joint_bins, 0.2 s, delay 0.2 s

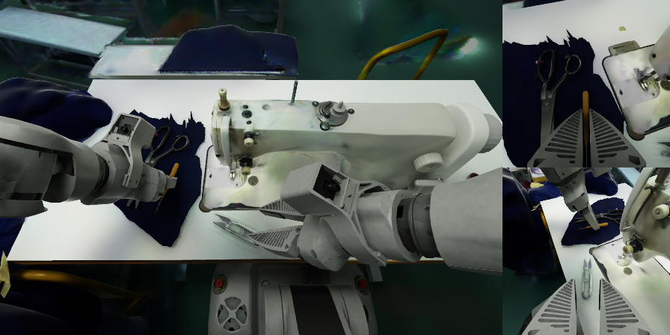R joints -58 -25 -48 -120 23 -75 19, 440 126 110, 25 57 -79, 92 -40 0, 42. L joints 62 54 29 -93 -64 63 8, 565 332 30, 42 -11 -90, -26 -96 -1, 8. Camera 304 145 531, 51 0 -86, 1 -100 0

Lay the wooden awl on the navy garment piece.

128 128 128 128 128 128 128 93 128 128 128 128 128 128 128 0
